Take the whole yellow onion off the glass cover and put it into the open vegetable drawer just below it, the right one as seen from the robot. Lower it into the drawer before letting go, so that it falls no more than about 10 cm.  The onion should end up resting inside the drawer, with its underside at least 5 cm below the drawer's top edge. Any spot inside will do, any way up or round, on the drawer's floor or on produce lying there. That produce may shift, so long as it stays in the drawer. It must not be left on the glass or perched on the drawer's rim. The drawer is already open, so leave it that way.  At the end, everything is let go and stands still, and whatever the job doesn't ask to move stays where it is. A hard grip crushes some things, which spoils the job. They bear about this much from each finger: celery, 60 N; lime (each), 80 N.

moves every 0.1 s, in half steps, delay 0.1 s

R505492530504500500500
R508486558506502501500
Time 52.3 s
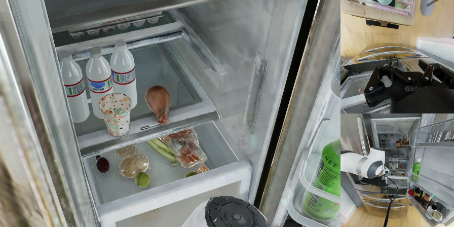C544 R495673305473596499411475461088e553611192

R511482566508502502500
R517478585509500500500
R519476598512500499500
R520474609514500498500
R518480588511500497500
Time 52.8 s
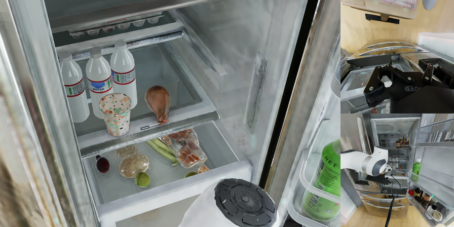C544 R496671315471596505411476461088e552608196

R517480590513500497500
R516478596514500498500
R517474606516500499500
R517480585514500498500
R517480590514500498500
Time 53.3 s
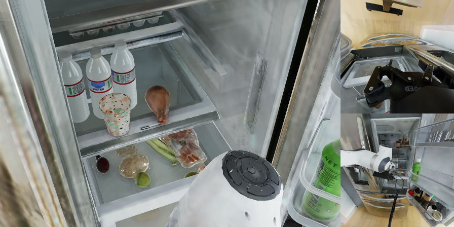C544 R498668330471595514411478461088e549605204

R517480594517500498500
R517478606519500498500
R515482584514500498500
R515484589514500498500
R511482596517500498500
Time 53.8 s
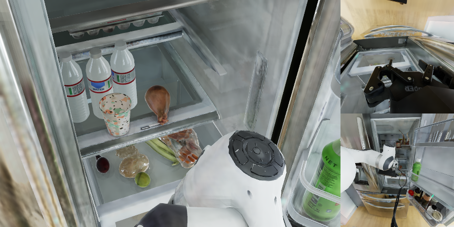C544 R500665344471593523410481461088e546603212

R512478607521500499500
R510482586516500499500
R508484590515500501500
R505484595517500502500
R503480607521500504500
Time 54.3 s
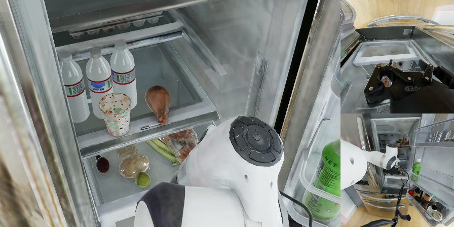C544 R501663359472590533409486461088e544602219

R501484586516500504500
R499486589517500502500
R498484596517500502500
R497482606519500503500
R497486589514500503500
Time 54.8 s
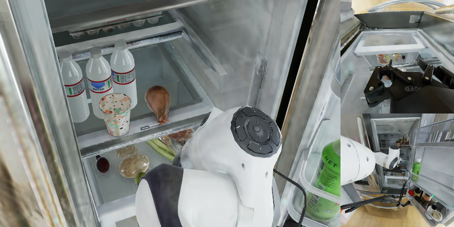C544 R502662374471586543408489461088e541601227

R495488592517500502500
R493488597519500503500
R491486608521500504500
R493488588515498501500
R493490593515498501500
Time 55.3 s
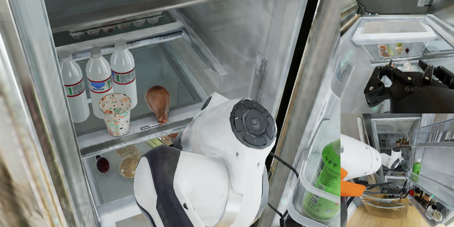C544 R502661389471581552408491462088e537602237

R492488599515500501500
R491486610520500501500
R493488591515500501500
R492492595513500500500
R491492601515500501500
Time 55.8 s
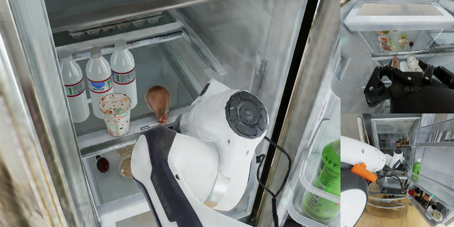C544 R502661403471576558407493463088e532604248

R490490612518500500500
R493492593514498498500
R494494594510498498500
R495494592510498498500
R496490590509500500500
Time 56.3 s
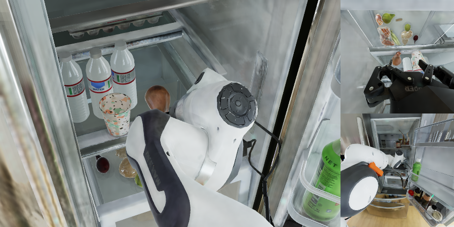C544 R500662417471572563407495463088e528608259

R497492584507498499500
R495492571
R496492561
R494492551
R493490544
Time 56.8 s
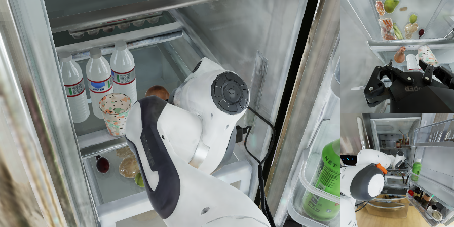C544 R500663428472571565407496464088e525613268

R494490537
R493492535
R494492533
R494492533
R495492527
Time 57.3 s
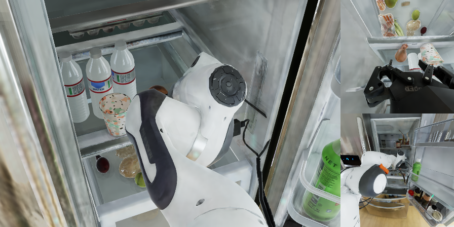C544 R499663433472571565407497464088e524616272

R493492521
R494490515
R494490512
R495490509
R495490509
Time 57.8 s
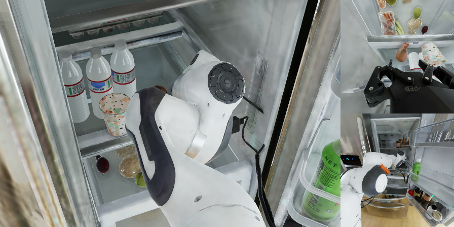C544 R499663435472570565407497463088e523618274

R498492508
R499494506
R498498504
hold
hold
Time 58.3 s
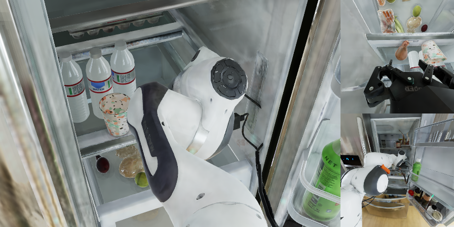C544 R499662436471570565407496462088e524618276

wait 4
R494520520497504501500
R485538542497506501500
R485540542497506501500
R480550557495508502500
R478554565495510502500
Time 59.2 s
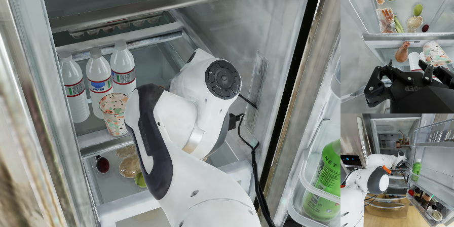C544 R497667439471571564407496462088e522622279

R479548566495510502500
R482546565497510501500
R485538560498508499500
R488532554500506500500
R490524546
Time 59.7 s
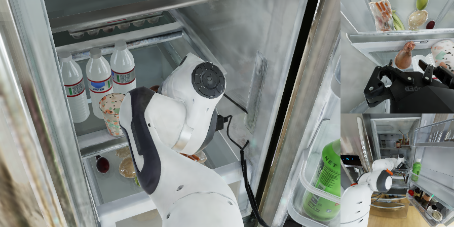C544 R493676448472572563407494465088e520632289

R492516537
R493512530
R492508525
R493506523
R492508520
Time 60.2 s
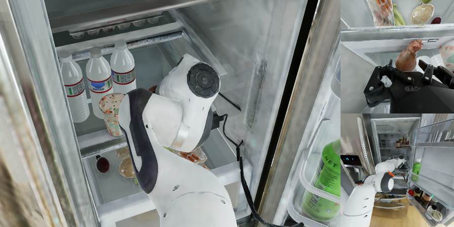C544 R492680453472572563406495465088e519639294

R494508520
R495508518
R496506516
R496502512498504499460
R498500508498504499460
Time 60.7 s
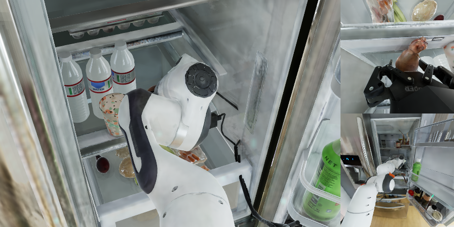C544 R491682456472572563406494465087e519643296

R500498504498506499460
R500498504498506499460
R501498503499506497460
R499500502499504497460
R499500502501502498460
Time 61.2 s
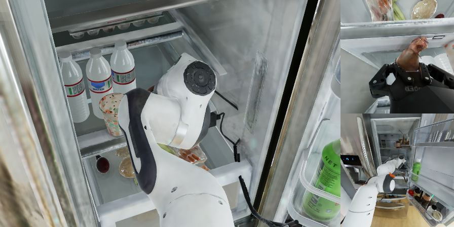C544 R491682456473572563406494466058e519645297

R499500502501502498460
R500500500500500500460
hold
hold
hold
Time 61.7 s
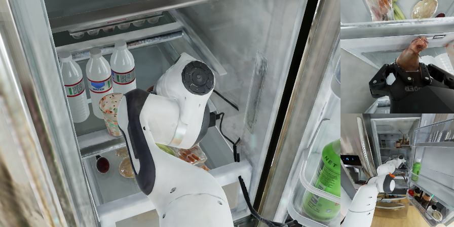C544 R491682457474573563406494467058e519645297

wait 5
R503470486
R509442473
R515432445495500497490
R523432417489500494490
R528444393483500494490
R524464405485502494490
R525484394479502493490
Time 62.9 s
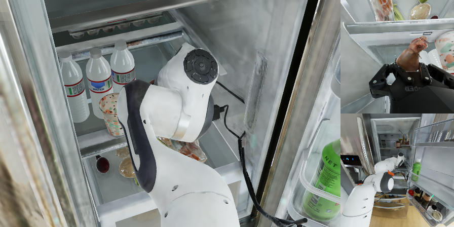C544 R492672451475574562406496466058e520637292

R528502384475502492490
R529508373472502490490
R525506391477502493490
R525516391475502492490
R526530389471502492490
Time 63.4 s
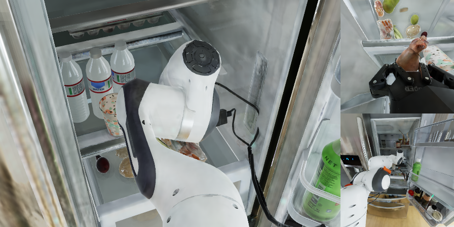C544 R496671437479583552406497467058e520626283

R527542383467502490490
R521532407475502492490
R516546425477502493490
R512562437475502492490
R512580441471502487490
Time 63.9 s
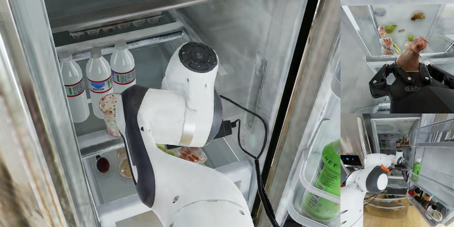C544 R498679424484591538406498467058e520622279

R511564456478502491490
R508568472479502489490
R506576483479502489490
R506584489477504488490
R505566498482504491490
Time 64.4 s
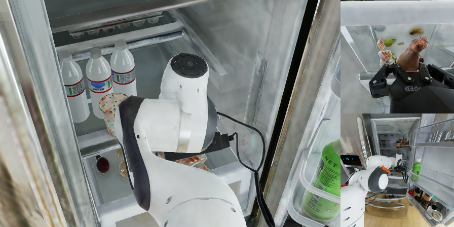C544 R499693417490597523406498467058e519625281

R506568505485502490490
R508564506488502492490
R509562505490502493490
R510554503490502493490
R508536502493502496490
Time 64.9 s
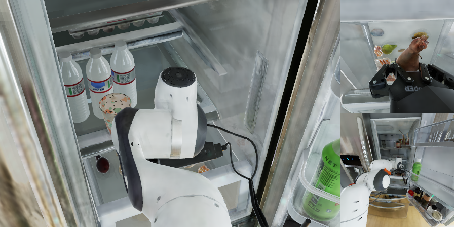C544 R499709417494599514405499467058e517632287

R505526503
R506520501
R504516500
R504514502
R502514501
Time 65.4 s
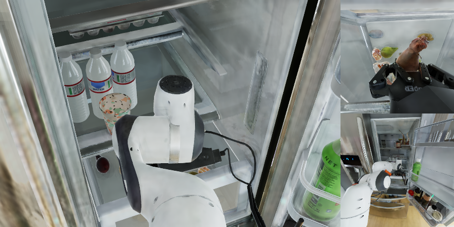C544 R500715416496599511405500468058e516635290

R501514503
R501514503
R501514503
R499510502
R500504500
